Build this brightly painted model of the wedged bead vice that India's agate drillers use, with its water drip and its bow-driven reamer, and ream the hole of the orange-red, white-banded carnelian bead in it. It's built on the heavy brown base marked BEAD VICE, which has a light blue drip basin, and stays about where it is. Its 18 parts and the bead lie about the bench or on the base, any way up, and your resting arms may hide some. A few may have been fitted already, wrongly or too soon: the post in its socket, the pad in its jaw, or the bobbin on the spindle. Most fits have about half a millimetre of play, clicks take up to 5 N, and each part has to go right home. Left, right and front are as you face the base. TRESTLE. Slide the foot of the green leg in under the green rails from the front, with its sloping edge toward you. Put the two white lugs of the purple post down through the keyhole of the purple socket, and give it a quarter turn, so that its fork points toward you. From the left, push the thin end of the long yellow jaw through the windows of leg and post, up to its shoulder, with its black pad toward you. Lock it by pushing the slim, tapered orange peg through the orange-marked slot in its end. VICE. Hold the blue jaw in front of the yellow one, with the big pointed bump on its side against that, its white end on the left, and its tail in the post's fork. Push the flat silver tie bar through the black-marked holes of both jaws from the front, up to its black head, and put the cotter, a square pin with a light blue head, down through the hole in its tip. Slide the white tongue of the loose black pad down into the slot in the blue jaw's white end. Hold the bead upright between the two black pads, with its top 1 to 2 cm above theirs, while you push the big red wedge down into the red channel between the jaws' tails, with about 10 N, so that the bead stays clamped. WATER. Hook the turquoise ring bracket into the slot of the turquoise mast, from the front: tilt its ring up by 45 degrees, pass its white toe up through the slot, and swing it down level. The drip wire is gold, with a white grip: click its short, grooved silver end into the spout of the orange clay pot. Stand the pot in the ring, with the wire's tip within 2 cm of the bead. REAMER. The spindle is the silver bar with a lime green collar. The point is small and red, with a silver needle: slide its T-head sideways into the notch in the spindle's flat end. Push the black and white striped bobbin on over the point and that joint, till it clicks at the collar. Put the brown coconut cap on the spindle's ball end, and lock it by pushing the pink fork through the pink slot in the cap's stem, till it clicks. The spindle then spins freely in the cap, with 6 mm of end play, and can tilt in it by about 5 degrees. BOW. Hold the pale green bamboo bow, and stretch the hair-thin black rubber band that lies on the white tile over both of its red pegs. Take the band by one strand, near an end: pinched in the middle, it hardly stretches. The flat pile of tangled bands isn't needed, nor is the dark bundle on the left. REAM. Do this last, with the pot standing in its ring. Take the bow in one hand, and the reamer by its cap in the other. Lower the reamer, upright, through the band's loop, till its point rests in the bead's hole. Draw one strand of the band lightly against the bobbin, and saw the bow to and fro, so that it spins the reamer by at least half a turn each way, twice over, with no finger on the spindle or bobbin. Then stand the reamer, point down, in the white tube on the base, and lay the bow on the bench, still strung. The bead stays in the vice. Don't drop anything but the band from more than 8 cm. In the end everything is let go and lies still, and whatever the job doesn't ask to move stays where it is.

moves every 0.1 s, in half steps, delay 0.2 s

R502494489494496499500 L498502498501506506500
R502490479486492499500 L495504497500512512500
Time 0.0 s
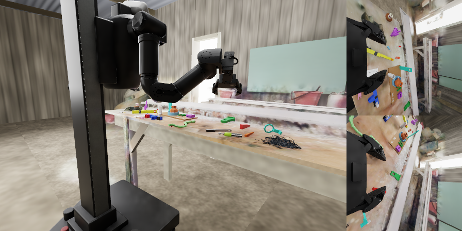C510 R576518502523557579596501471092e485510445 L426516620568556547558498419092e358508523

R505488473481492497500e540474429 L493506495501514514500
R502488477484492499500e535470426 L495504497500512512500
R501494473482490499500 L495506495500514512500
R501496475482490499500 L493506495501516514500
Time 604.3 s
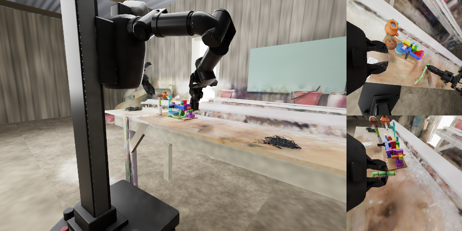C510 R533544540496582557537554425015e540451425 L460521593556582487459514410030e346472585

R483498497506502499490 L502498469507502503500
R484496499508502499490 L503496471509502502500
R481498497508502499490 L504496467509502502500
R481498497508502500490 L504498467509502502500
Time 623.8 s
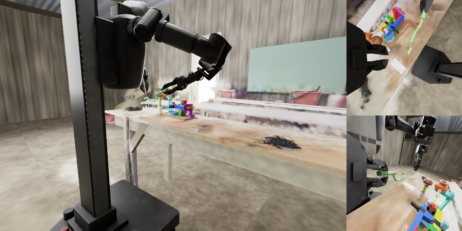C510 R481513546414540531546588514016e543466454 L446519592516599496404517522013e352432598

L491576508505536513500
L493550503503520507500e530518511
L492548501501518508500e526524509
L496560501503524507500
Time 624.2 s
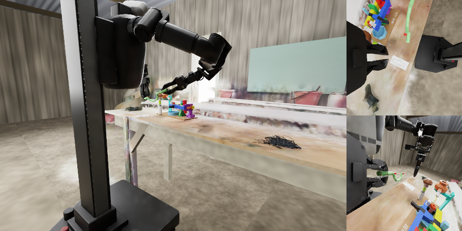C510 R481513546414540531546588514016e543466454 L444532595508600497411509545013e362432602

L498560500503522507500
L495552497501516506500
L496546499501512504500
L495540497501508504500
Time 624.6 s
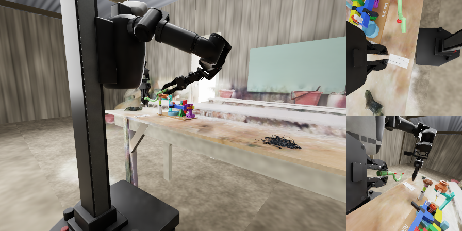C510 R481513546414540531546588514016e543466454 L444542595504600499418504558013e368436603

L495532497501506504500
L497526496499506504500
L498522498499506504500
L496518499
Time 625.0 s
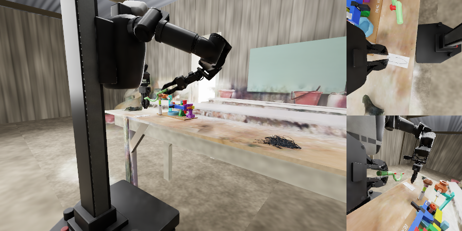C510 R481513546414540531546588514016e543466454 L444549595502600500422502562013e372438604

L495516497
L495516497500502502500
L498516498500504502500
L498516498
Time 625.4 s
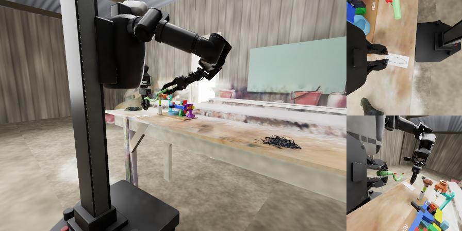C510 R481513546414540531546588514016e543466454 L444552595501600500423501564013e375439604

L498512498
L498506498
L498504498
L497502496
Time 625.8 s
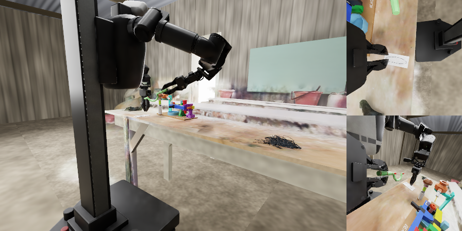C510 R481513546414540531546588514016e543466454 L444554596500600500424500565013e376440605

L497502496
L498502498
L498502498
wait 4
R503500506502502500490e500500498
R515498524510506500490e500500498
R531494547520510498490e500502498
R544488563528512495490e498502500
R557478575535512493490e498504500
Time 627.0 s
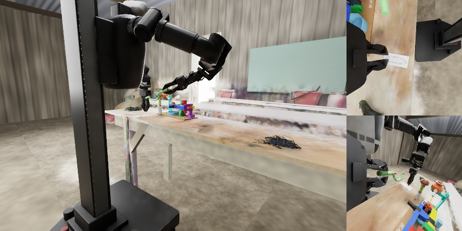C510 R483512550415538536547587518016e543466454 L443554595500600500424500565013e376440605

R563468576543510492490e498504500
R566458569551504488490e498504498
R561452552554498484490e498504498
R553448533557490479490e497504496
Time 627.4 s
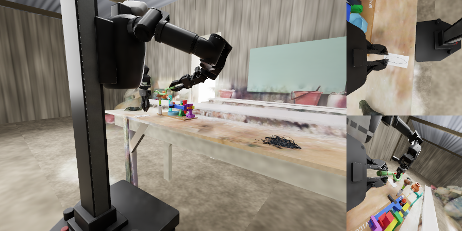C510 R495507566420530552553576538016e543467454 L443554595500600500424500565013e376440605

R542452508554482476490e497504496
R530462488552476472490e497504496
R517476472547470469490e498506498
R510494457538466466490e498506498
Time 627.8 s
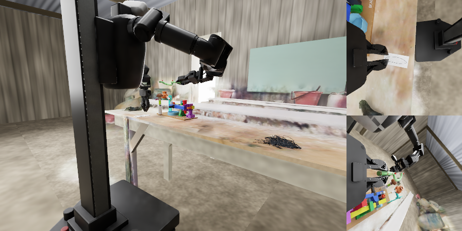C510 R505496571418521554557543570015e542468454 L443554595500600500424500565013e376440605

R507506452531466468490e498504498
R507516450523470469490e498504498
R508522454517474472490e497504496
R508518464510480480490e500502498
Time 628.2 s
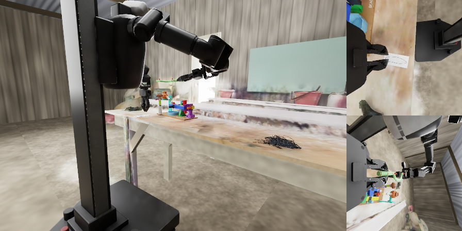C510 R507495562413529539543509590015e542468453 L443554595500600500424500565013e376440605

R506512479506488489490e500500500
R502504491503496495490e500500500
hold
hold
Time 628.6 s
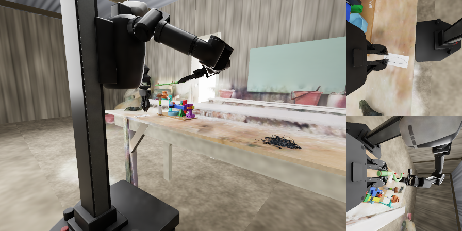C510 R508498555412538530531497595015e542469453 L443554595500600500424500565013e376440605

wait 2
R505528503e495512507
R507588507e481538520
R498640500e471556528
R488628490494500503490e473548521
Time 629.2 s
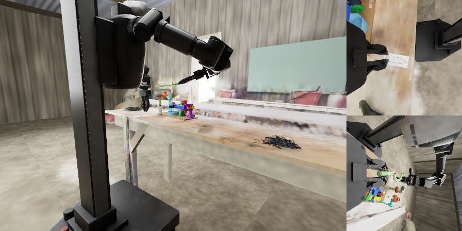C510 R509502556413538531532495595015e541470454 L443554595500600500424500565013e376440605

R492562491e485522509
R498512498
hold
hold
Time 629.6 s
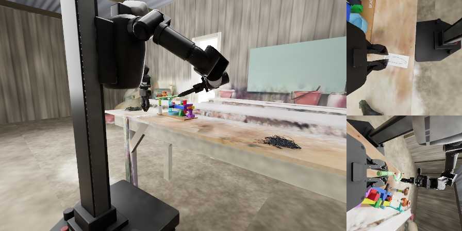C510 R508521555413538530532498595015e537478457 L443554595500600500424500565013e376440605

hold
L500508498
L500516498
L500522498
L500522500
L500518500
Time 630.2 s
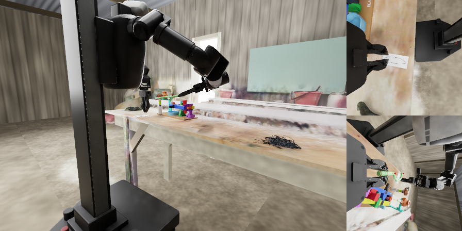C510 R508521555413538530532497595015e537478457 L443556595500600499424500565013e377441605

L500516500
L500514502
L500512502
L500512502
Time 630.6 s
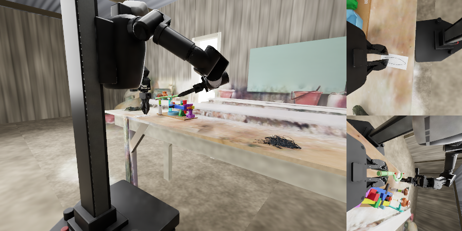C510 R508521555413538530532497595015e537478457 L443560594500600499424500565013e378443605

L500512502
L500510502
L500506502
L500506502
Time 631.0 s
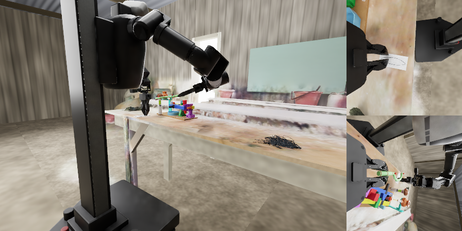C510 R508521555413538530532497595015e537478457 L443562594500600499424500565013e379444605

L498506502
L498504502
L498504502
L498506502
L498506502
L498504502
L498504502
L498506502
L498506502
L500504502
L498504502
L498506502502500500487
L498506502502500500487
L498504500502500500493
hold
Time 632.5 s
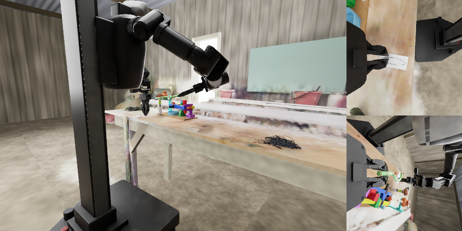C510 R508521555413538530532497595015e537478457 L443562595500600500425500566005e379444605

hold
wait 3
L498486500
L498470500
L500460502
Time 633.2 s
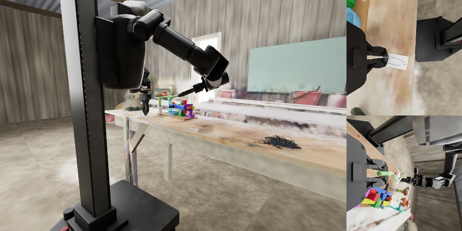C510 R508521555413538530532497595015e537478457 L443561594500600500425500566001e378443605

L505458503
L505456503
L505456503
L505472503
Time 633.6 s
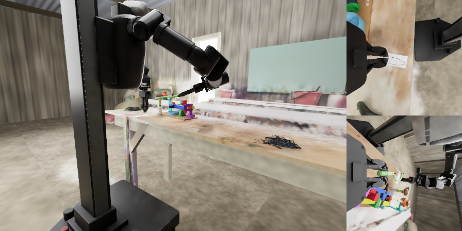C510 R508521555413538530532497595015e537478457 L443555594499600500425499566001e376441605

L505488503
L501496504
L500498502
L502498502
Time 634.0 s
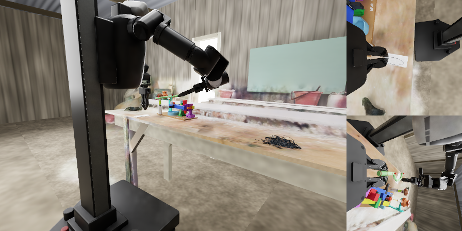C510 R508521555413538530532497595015e537478457 L443550594500600500425500566001e374439604

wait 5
R475504509e496508503
R429510523e488518502
R415510524e486520503
R451504509e492512501
